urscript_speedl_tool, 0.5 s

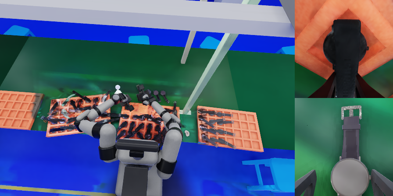R -29 1282 704, -35 68 64, 89 3 45, 65. L -166 1261 595, -8 99 10, -78 0 -63, 21. Camera 1303, 2 89 46, 100 -2 0

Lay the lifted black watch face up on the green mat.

speedl(in_tool([0.023, 0.019, -0.066, 0.37, 0.00, 0.39]), a=5) # right
rq_move(68) # right
speedl(in_tool([0.000, -0.009, -0.078, 0.17, 0.04, 0.02]), a=5) # left
rq_move(242) # left
